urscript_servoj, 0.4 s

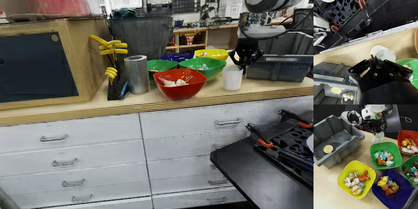R joints -1 -19 0 -162 -2 143 35, 363 -7 76, 1 0 -100, 59 81 1, 6. Camera -97 579 312, 81 -33 -48, -41 -91 -8
servoj([-0.0198, -0.3381, -0.0085, -2.8251, -0.0367, 2.5014, 0.6126])
rq_move(237)

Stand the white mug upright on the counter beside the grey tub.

servoj([-0.0209, -0.3384, -0.0057, -2.8194, -0.0428, 2.4886, 0.6097])
rq_move(163)
